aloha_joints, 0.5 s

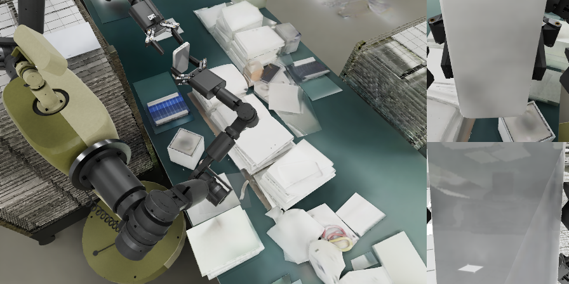R joints -56 98 90 -80 79 90 114, 458 57 484, 0 100 -5, -100 0 -1, 76. L joints -59 91 106 -98 -69 -90 -49, 456 93 537, 0 -90 -43, -100 0 2, 78. Camera -12 -624 1235, 36 38 -85, 73 -69 0
[-1.038, 1.581, 1.853, -1.713, -1.198, -1.569, -0.857, 1.00, -0.978, 1.716, 1.577, -1.404, 1.377, 1.576, 1.991, 0.98]

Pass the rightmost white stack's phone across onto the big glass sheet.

[-1.022, 1.636, 1.810, -1.691, -1.238, -1.528, -0.879, 1.00, -0.979, 1.716, 1.578, -1.403, 1.379, 1.575, 1.991, 0.84]
